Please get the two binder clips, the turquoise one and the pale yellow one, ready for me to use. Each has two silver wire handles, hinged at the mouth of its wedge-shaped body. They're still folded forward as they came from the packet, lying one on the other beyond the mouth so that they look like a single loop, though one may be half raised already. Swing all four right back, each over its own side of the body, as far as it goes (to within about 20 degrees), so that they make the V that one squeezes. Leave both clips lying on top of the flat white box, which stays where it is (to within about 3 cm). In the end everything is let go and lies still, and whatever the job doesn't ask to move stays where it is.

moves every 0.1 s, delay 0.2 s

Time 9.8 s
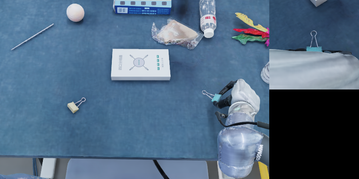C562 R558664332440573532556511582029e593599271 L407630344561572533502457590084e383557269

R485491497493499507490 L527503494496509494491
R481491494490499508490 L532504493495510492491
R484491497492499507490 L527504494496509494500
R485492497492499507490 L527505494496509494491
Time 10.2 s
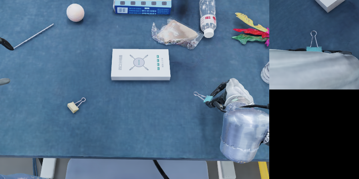C562 R550661330432570521553527581029e593598274 L419631341572566520510462592070e383556272

R481491495491499508490 L532505493495511493491
R482491497493499507490 L528504493496510494500
R484491496492499507490 L527504494496509494491
R482490495490499508490 L532505493495510493491
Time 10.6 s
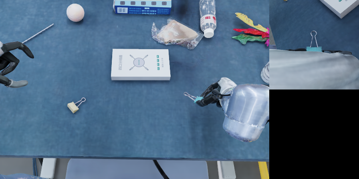C562 R543658328424564511547542577029e593596278 L431632338580559505519467593059e385558276

R484492497492499506490 L529504493496509494500
R484492497492499506490 L528504493496509494491
R482491495491499508490 L532504493495511493491
R485492497493499507490 L528504494496510494500
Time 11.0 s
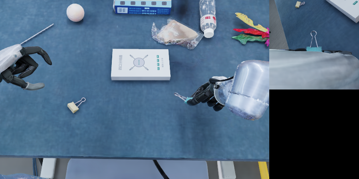C562 R536655326418557502541556572029e591594281 L442633336585551491527471592048e387560280

R484492497492499507490e498492511 L528504493497509494492
R481491496491499507490e497492512 L532505491496509493492
R483491497492499506490 L530504492496509494500
R481491496491499508490 L528504492497508495494
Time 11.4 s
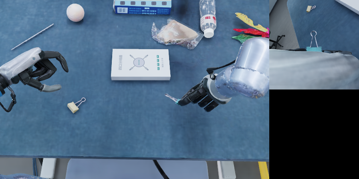C562 R528651324412548494533569565029e590592285 L454635333588542477536473589036e390564285

R476489494488499510490 L530505491497508494494
R472487494487499511490 L534505489496509493492
R471487493487498511490 L534505489496509494494
R474488494489498511490 L531504490496508495493
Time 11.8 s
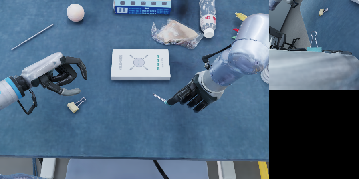C562 R520648322408536486523581554029e587591289 L466636329588532465544475586027e394569290

R478490495491499509490 L526504491497507495495
R482492496492500507490 L521504493498506496500
R489495498495500504490 L512502495499504498500
R492496499496500503490 L510501496499503499495
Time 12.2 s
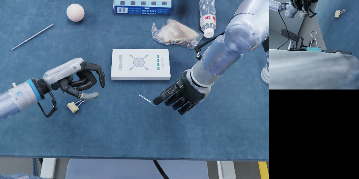C562 R510643319404520479510591541029e584591292 L477638326586523455550475583017e399575293

R491496499496500504490 L510502497499502498495
R491496498496500504490 L511502496499503498500
R492497499497500503490 L509501497499502498500
R493497499498499502490 L508500498499502498500
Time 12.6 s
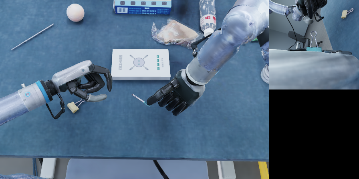C562 R507642319403514478505593535029e582591294 L481639324585520451553475581012e402577295

R493497499498499503490 L508500498
R494497499497500503490 L508500497500502499500
R494497500497501502490 L507501498499502499500
R496498500 L504501499
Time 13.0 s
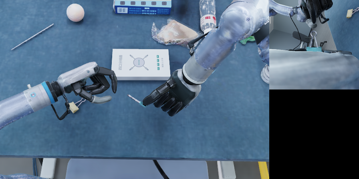C562 R504641318403510476502595532029e580591294 L484639323584518449554475580012e404579295

L502500499
hold
hold
hold
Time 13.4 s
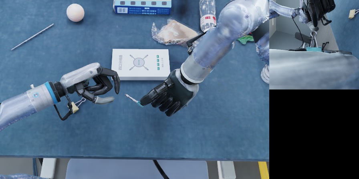C562 R503640318403508476500595530029e579591295 L486639323583517448555476580012e404579296

hold
L506500498
L511500496500499499500
L511499496
L507500497
L504501498
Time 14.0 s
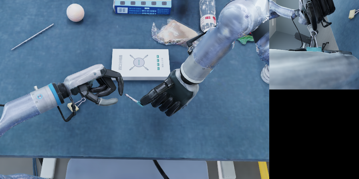C562 R503640318403508477500595530029e579591295 L489639321583517448555475580012e405580296

L503501498
L502500499
hold
L501501496500496498500
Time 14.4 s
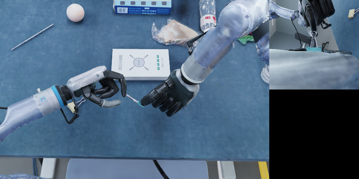C562 R503640318403508477501596530029e579591295 L490639321584517448554475580012e405581295

L500502494500493497500
L499502491499491496500
L499502490499490496500
L499502490499489496500
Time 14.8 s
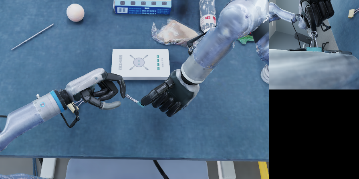C562 R503640318403508477501596530029e579591295 L490640320588515454548473583012e404583292

L500502490499490496500
L501502490499490496500
L502502490499490496500
L497502491498493496500
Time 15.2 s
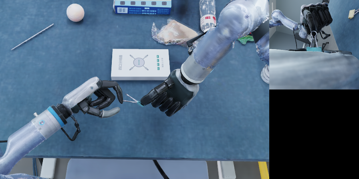C562 R503640318403508477501595530029e579591295 L489641316594512467535471589012e402589284

L492502493499496497500
L493499503500497499500
R502501500 L498496510
R502501500 L499495513500498500500
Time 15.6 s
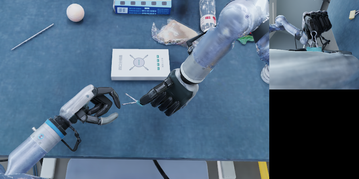C562 R503640318403507477500595530029e579591295 L487641314597507476526471592012e402593278

L499497511500498500500
L499498508
L501498508
L502498508
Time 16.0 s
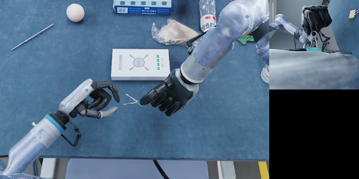C562 R503640318403507477500595530029e579591295 L487640317597507478523471593012e401592279

L503498507
L503498507
L501499505
L500499502
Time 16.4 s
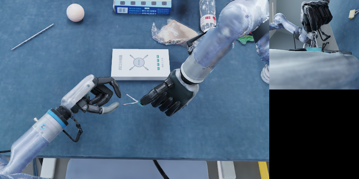C562 R503640318403508477500595530029e579591295 L488639320597507478523471593012e402592280

hold
hold
hold
hold
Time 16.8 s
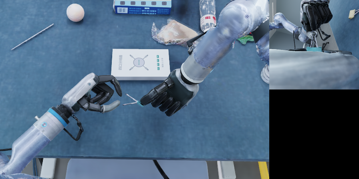C562 R503640318403508477500595530029e579591295 L488639321597507478523471593012e402592280

L503500501500498499490
L507499500500496499490
L509499498500497499500
L508499498
L504500500500500499520
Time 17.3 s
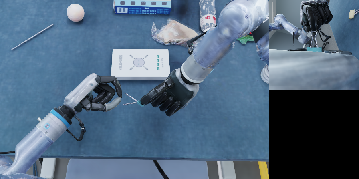C562 R503640318403508477500595530029e579591295 L490639321598507481521470593000e403593280

L502500500499500499520
L501500500500500500525
L501499499500501500517
L504500499500502500518
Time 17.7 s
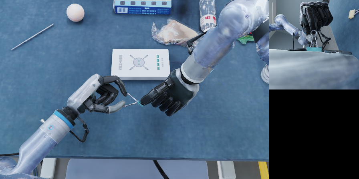C562 R503640318403508477500595530029e579591295 L492639320598506481520471594016e403594279

L507500498500502501513
L511501498500503501515
L512500498500503500512
L512501497500502500511
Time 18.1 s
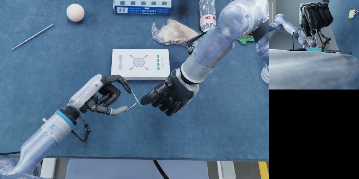C562 R503640318403508477500595530029e579591295 L493639320597507479522471593035e404594280

L513501497500502501507
L513501497500503501494
L513500497500503500493
L508500498
